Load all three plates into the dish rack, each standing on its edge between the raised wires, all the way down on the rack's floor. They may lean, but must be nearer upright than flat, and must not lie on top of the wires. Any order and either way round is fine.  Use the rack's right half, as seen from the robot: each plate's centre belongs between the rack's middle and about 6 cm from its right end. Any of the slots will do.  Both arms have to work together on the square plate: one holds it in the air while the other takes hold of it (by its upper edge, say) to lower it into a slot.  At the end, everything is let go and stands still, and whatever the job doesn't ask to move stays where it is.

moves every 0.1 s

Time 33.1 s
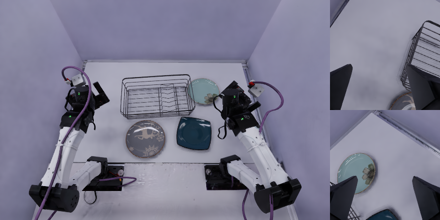C560 R586681369556535575572524435090 L417684370471551581589483543089

L514503502498507504460
L528507505497515508460
L548513506495525515460
L558517507494531520477
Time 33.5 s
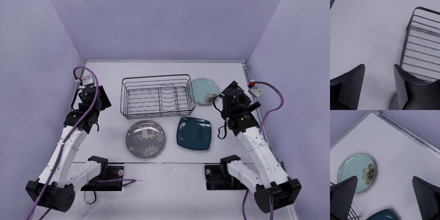C560 R586681369556535575572524435090 L427688370482554582596491527042

L562515506496534524482
L562512506499534525492
L561512502501534526500
L562511500503533526500
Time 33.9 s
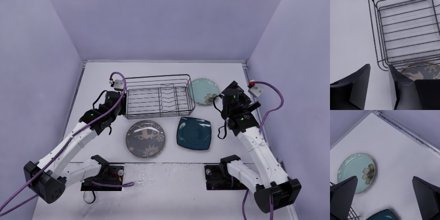C560 R586681369556535575572524435090 L449695369503557582598513488029

L562512496506533527500
L563512493508533526500
L562512488510533526500
L563510485512533525500
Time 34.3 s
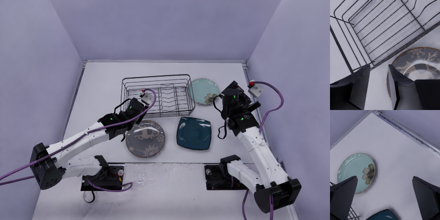C560 R586681369556535575572524435090 L470702363519558579580537453029

L563511480514533525500
L563512476515533524500
L561514472517532524500
L560514469518532523500
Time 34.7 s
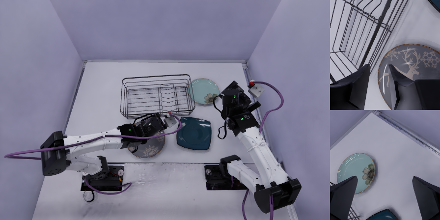C560 R586681369556535575572524435090 L490709352535558574545559433029

L557516465520531522500
L556517463521531521500
L552522461523530521500
L550525461524530521500
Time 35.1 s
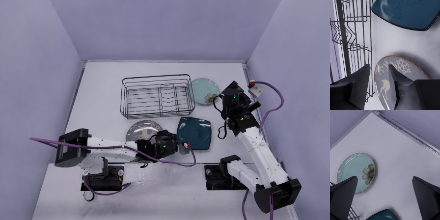C560 R586681369556535575572524435090 L507719338546557568503575434029

L544527464524527519500
L539527467523524518500
L530521477520518513500
L523516484517514510500
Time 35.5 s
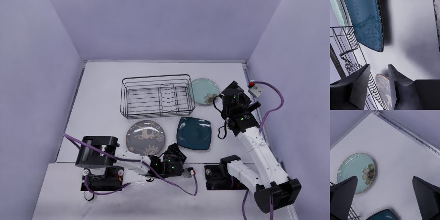C560 R586681369556535575572524435090 L517733326552557564469582452029

L516503494512508504500
L510494500508503499500
L506490502506500497500
L504490502504499497500
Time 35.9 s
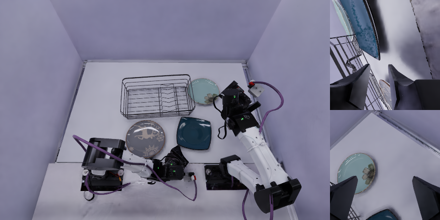C560 R586681369556535575572524435090 L519734325554554564464584459029

L503492502504499498500
L502493501503499498500
L502494501503499498500
L502496500
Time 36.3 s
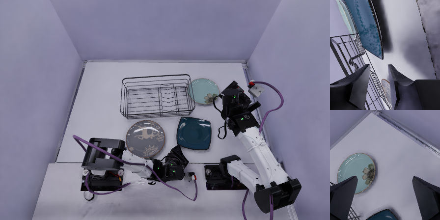C560 R586681369556535575572524435090 L520733325554552566465585461029

L501497500
hold
hold
hold
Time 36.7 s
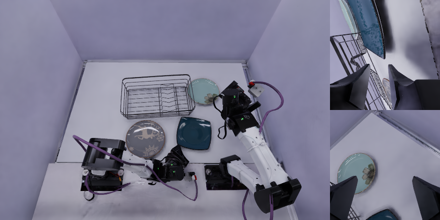C560 R586681369556535575572524435090 L520732325554551567466586462029

hold
L509508509
L516513516
L517513517499499500500
L520510518
